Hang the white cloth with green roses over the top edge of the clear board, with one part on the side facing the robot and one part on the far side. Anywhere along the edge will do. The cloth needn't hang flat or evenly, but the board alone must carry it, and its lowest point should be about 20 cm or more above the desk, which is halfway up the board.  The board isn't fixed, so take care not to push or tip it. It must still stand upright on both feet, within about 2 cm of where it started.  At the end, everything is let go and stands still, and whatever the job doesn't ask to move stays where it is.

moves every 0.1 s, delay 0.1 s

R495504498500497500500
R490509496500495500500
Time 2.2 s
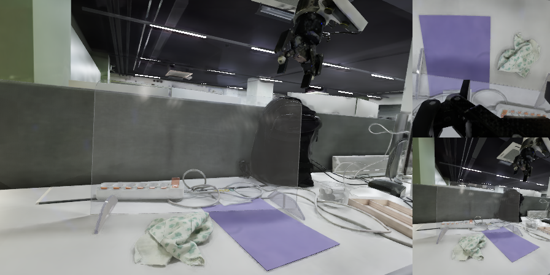C505 R553473381478597487413474458089e579389272

R479518493501488499495
R471526491502482499495
R462535489503474498493
R458540487503467497500
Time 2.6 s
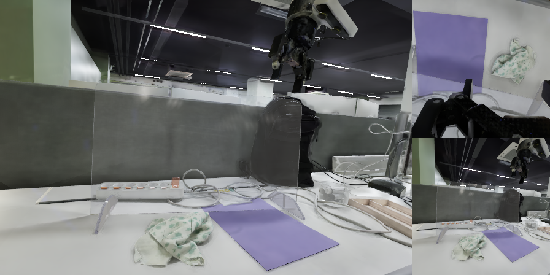C505 R545479378480597484420474446083e577390273

R458542487504463497494
R461541489505461497500
R464538490505460497493
R467536491505459498500
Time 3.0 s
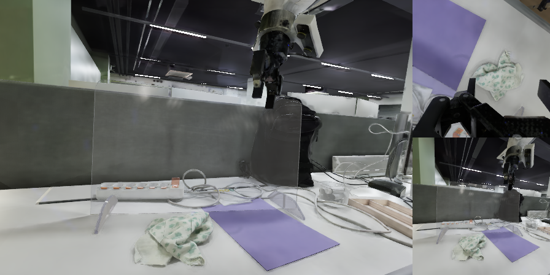C505 R531492373489597480445477419076e574390277

R469533492506459498495
R470532493506459499500
R470531493506459499495
R470531493505459500500
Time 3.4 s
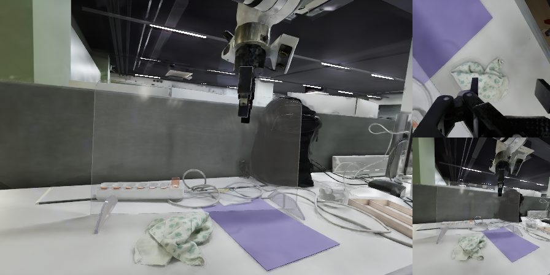C505 R520501369498598482482482403069e569390281

R470530494505459500495
R470530494505459500500
R470530494506459501495
R470531494506459502500
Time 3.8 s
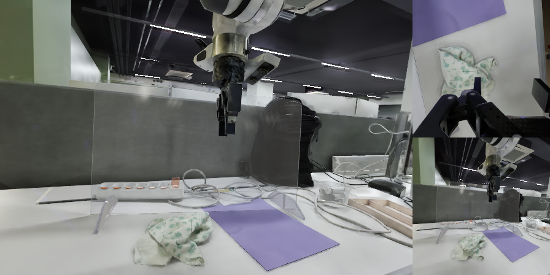C505 R510511366504599486523485404064e565391284

R470531494505458502495
R470531494505458502500
R469532494504459502495
R469533494504459503500
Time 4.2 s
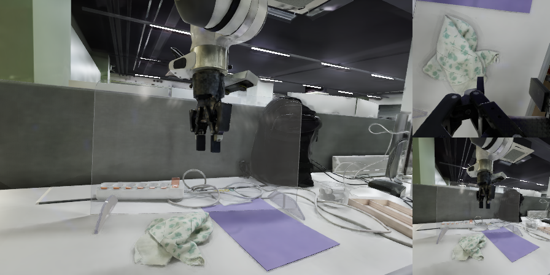C505 R500520362506599492560490421058e559393287

R468536494504459503494
R467537494504459503500
R466540493503458503493
R464542493502458504500
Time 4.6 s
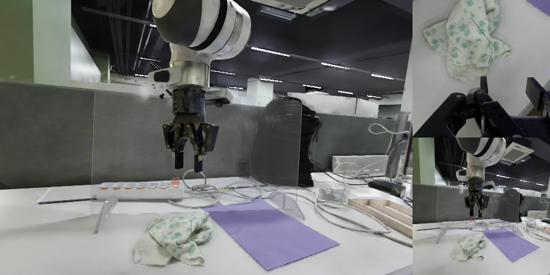C505 R490531359505600497587494451051e553396292

R462548493502459504494
R459552493502459504500
R459554494501464503500
R458555495501468503500
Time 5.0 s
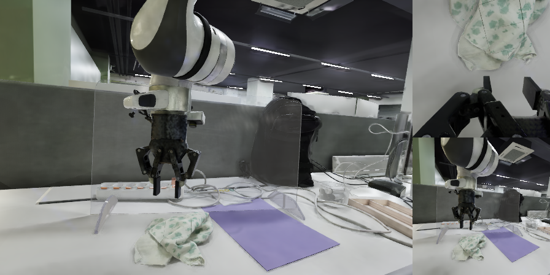C505 R479545354502600499599498489045e544401298

R461549499501479502500
R465544501501487502500
R472534504501493501500
R477526505501496501500
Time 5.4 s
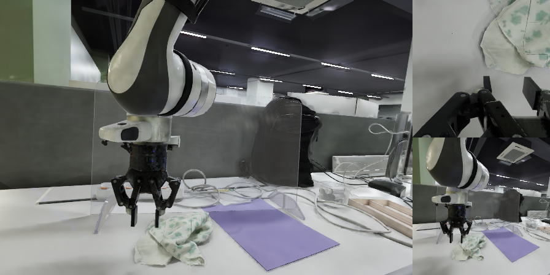C505 R471558351501600499600499505045e536408305

R484515506
R489507507
R492502508
R494500507
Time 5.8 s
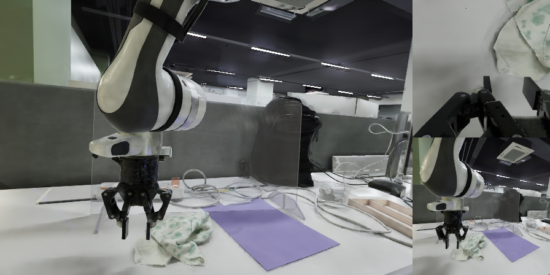C505 R468563351501600498600499507045e532412307

R494499507
R496500505
R498501504
R499502502
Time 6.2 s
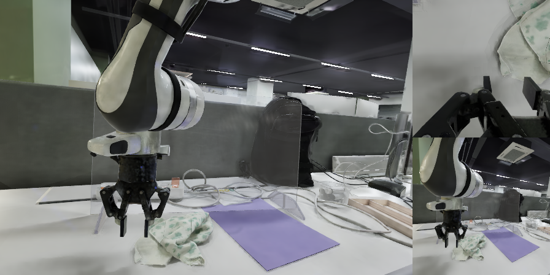C505 R466562352500600500600500508045e532412308

hold
hold
hold
hold
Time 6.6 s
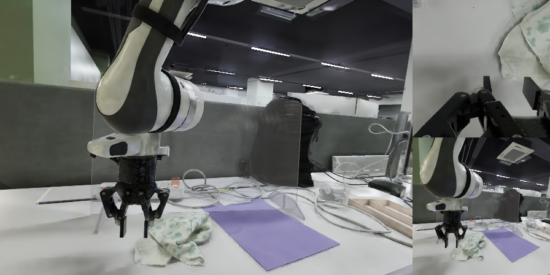C505 R466563353500600500600500508045e531413308

hold
R500502500
R500505500
R499508500
R499510500
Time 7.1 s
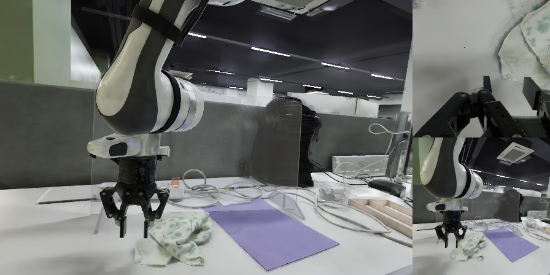C505 R466564353500600500600500508045e531413308

R498510501
R498510501
R498510501
R498510501
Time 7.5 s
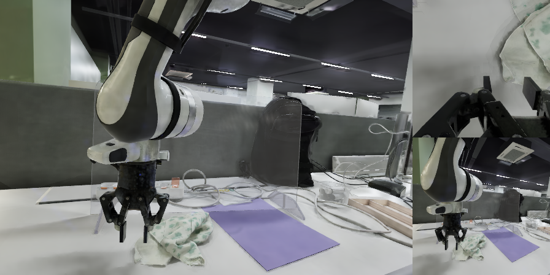C505 R466567353500600500600500508045e530415310

R498511500
R498510500
R498510500
R498510500
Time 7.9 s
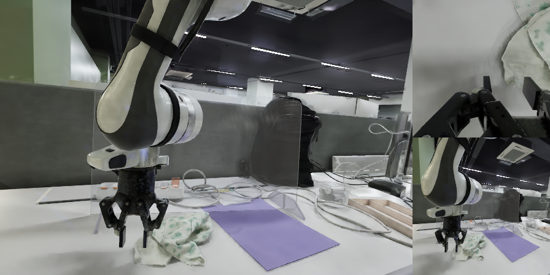C505 R466569353500600500600500508045e528417311

R498510500
R498511500
R498510500
R498510500
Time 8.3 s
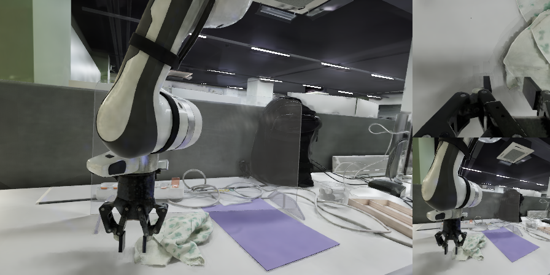C505 R466572353500600500600500508045e527419312

R498510500
R498509500
R499509500
R499509500
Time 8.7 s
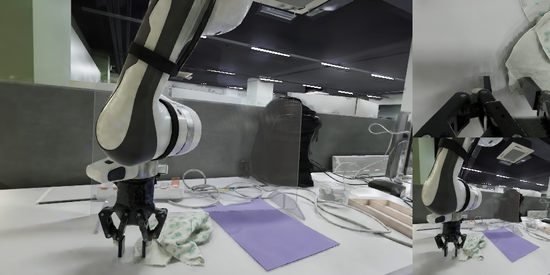C505 R466575353500600500600500508045e526421313

R499508500
R499509500
R500500500
hold
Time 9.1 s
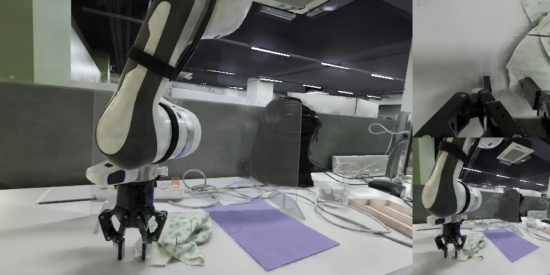C505 R466576353500600500600500508045e526421313

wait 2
R500500500500500500460
R500500500500500500460
R499500500500500500460
R494501499500500501470
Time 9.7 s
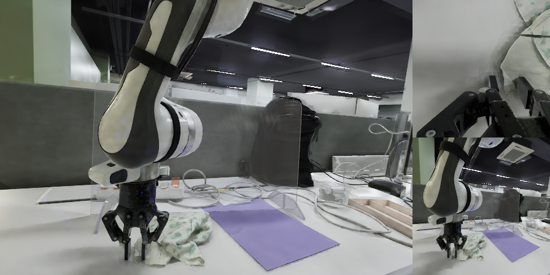C505 R468575353502600499600498507026e526421313

R492502498500499502480
R495504496500499501489
R498504496499500501491
R498503496499500500491
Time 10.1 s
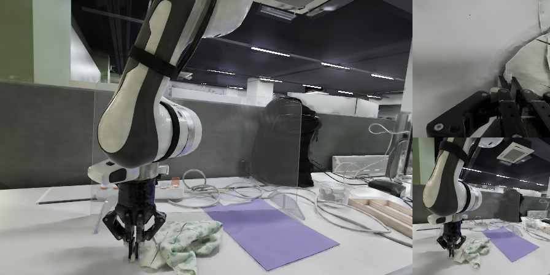C505 R466575354501600500600499507009e526421313

R498502496499500500491
R498502496
R498502496
R498502496
R498502496
R498502496
R498502496
R498502496
R498502496
R498502496
R498502496
R498502496
R498502496
R498497496
R498492496
R499483497
R499475497
R502462498
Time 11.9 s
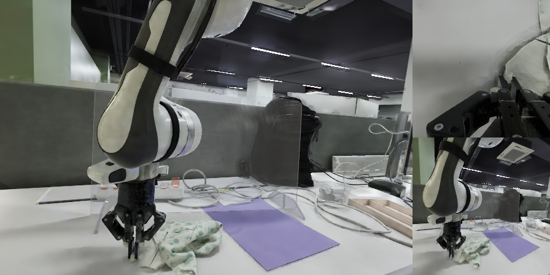C505 R465575353500600500600500508009e527420312

R507451500
R515440503495504499491
R522432503491507499491
R528425503486515499491
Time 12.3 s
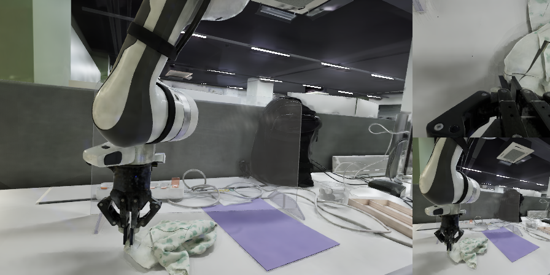C505 R464564355499600498600501505009e531415310

R531422502483521500491
R530423502481526502491
R526426502480529503491
R522430503481531505491
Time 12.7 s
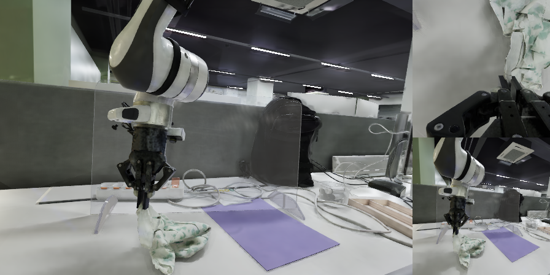C505 R470545358496598483598500478009e542406308

R518434504481532506491
R516437504484534508491
R514438505486535509491
R514438506489536510491
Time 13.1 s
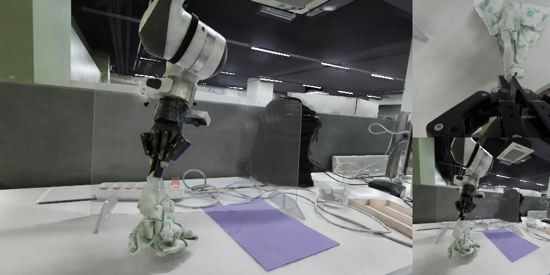C505 R474529363481594472584501446009e550401304

R516438506491537511491
R519438506496537509491
R521437506499538507491
R521435509503538506491
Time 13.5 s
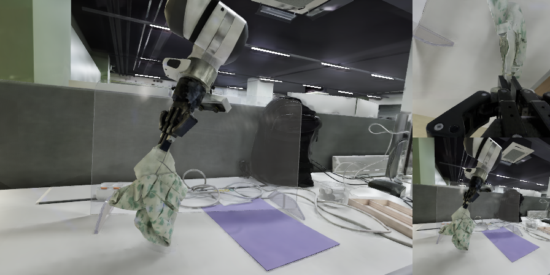C505 R476514369463590477558504419009e557396296

R521433511506539505491
R523429515508537505491
R526425519509535505491
R528422522509526505491
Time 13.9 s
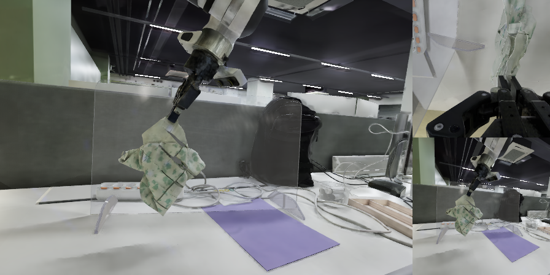C505 R479496378455589500524512404009e563391284

R530421524509518504491
R531423526509511503491
R528424528509508502491
R524430525507505501491
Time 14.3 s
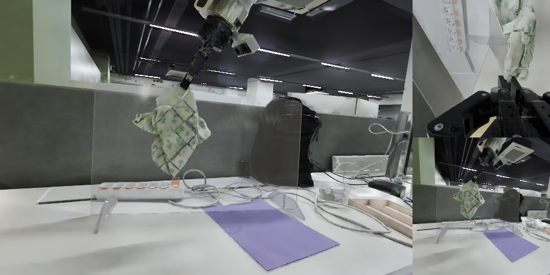C505 R485474388452586517508524403009e568390274

R521436522505503501491
R519445517503502500491
R517453514502501500491
R515463509
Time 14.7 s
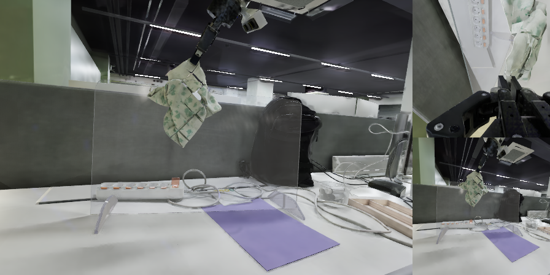C505 R489458396452584525504530405009e570389272

R513470505
R511480501
R509487498
R508492496
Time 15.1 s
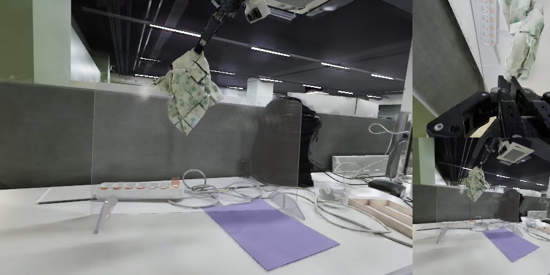C505 R491452398452584526504531405009e570389272

R507494496
R507494497
R505495497
R503496497
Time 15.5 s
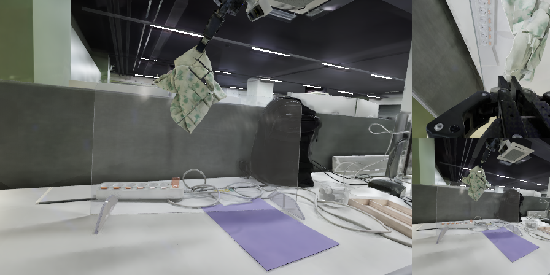C505 R492451398452585524504529405009e570389272

R501498497
R501499497
R501500497
R500500498
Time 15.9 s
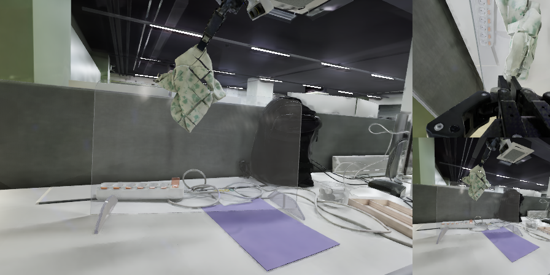C505 R492450398452585524505529405009e570389272

R500501498
R500502498
R500502499
R500502499
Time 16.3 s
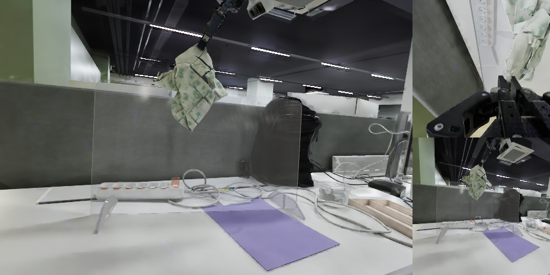C505 R492450397452584524504529405009e570389272

R500502499
hold
hold
hold
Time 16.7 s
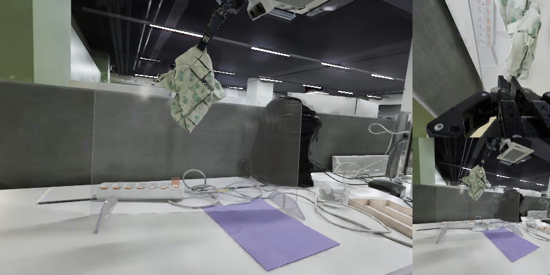C505 R493450397452585524505529404009e570389272

R498500507
R496499516
R493500531
R490500545
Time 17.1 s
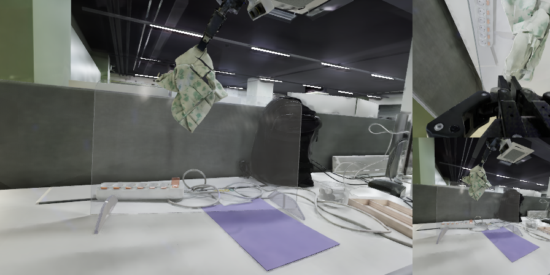C505 R493450398452585524505529405009e570390274

R487500559
R485501568
R482504567501500499491
R480506563501500496491
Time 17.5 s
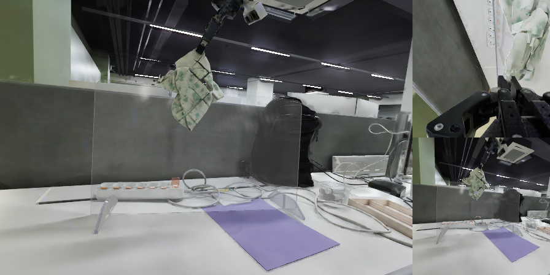C505 R491450411453585525504531405009e566391283

R476509556501500492491
R471512550501500489491
R466515541502497486491
R463519534503494484491
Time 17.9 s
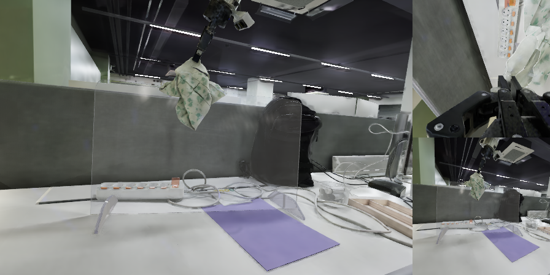C505 R486453423463589528507532406009e561395296

R462522527503491483491
R463524522503490483491
R464525517504489483491
R466526513505488483491
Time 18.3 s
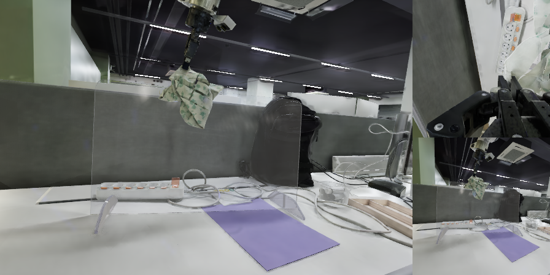C505 R477459427477593529523534409009e555399304

R470526509505488485491
R473526505504489487491
R479525505503491490491
R483524505502492493491
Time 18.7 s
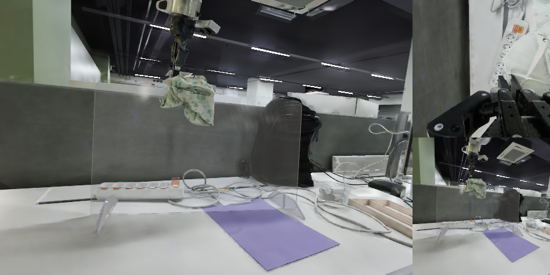C505 R471466426488594532537534414009e550403308

R487520507501495496491
R490518509501496498491
R491513510501497499491
R491510510
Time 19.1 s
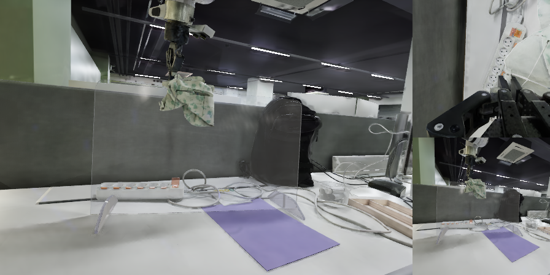C505 R470470426490594532541533415009e548404309

R491507509
R491506509
R491506509
R492505509
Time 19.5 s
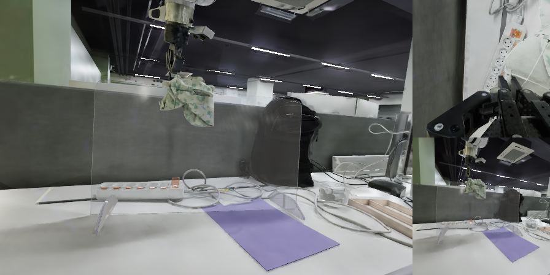C505 R469471426490594532541533415009e547405309

R493504507
R496502505
R498500503
hold
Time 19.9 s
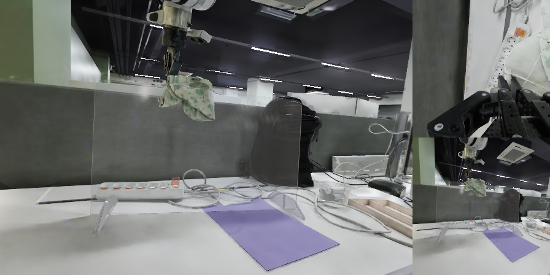C505 R467473428490594533543534416009e546406311

R501498499
R501499498
R501500497
R501500497
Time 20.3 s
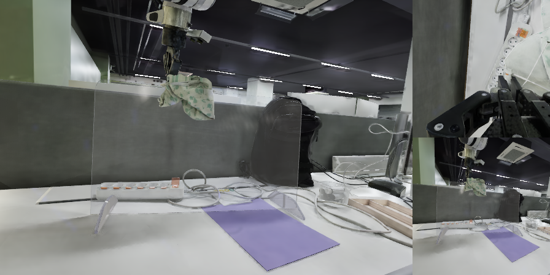C505 R467472429490594533543534416009e546406311

R502500497
R502500497
R502500497
R502500497
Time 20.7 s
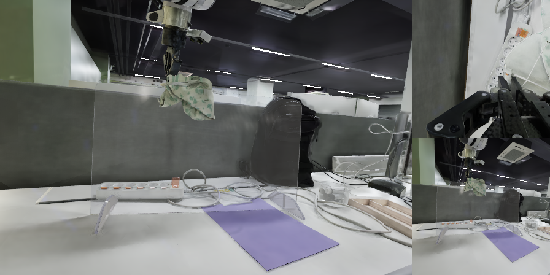C505 R467472429490594533543534416009e546406311

R502500497
R502500497
R502500497
R502500497
R502500497
R502500497
R502500497
R501500498
R501500498
hold
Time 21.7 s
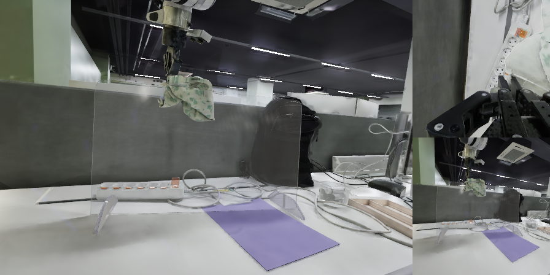C505 R467472428490594533543534416009e546406311

hold
hold
hold
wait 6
R500500501500500500518
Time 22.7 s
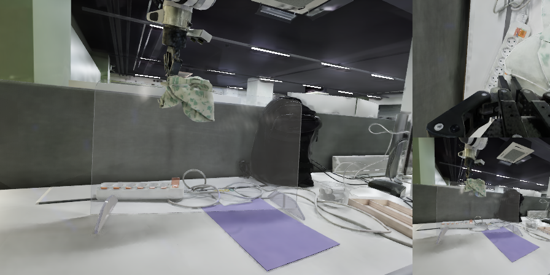C505 R467472428490594533543534416009e546406311

R500500501500500500518
R500500501500500500517
R499500500500500500507
hold
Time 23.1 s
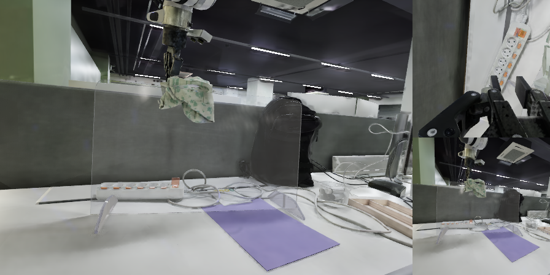C505 R468472428490594533543534416027e546406311

hold
hold
hold
hold
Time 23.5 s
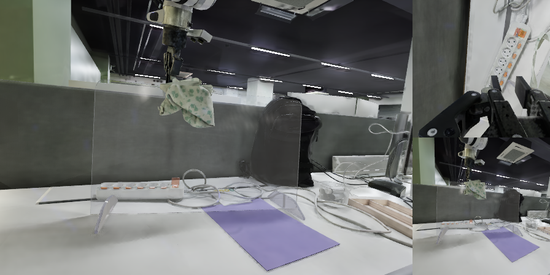C505 R468472428490594533543534416026e546406311

hold
hold
R499493500500500500506
R500486499500500500506
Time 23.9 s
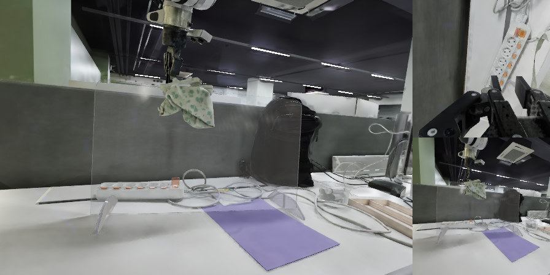C505 R468472428490594532543534416028e547406310

R500470495500500500517
R500457492500500500512
R502445481500500500527
R504439471500499501519
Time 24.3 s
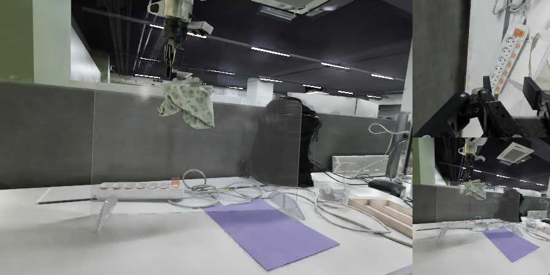C505 R468462426490594532542533416046e548404308

R506449463500499501536
R507460459500499500526
R509473459500500500516
R508487468500500500507
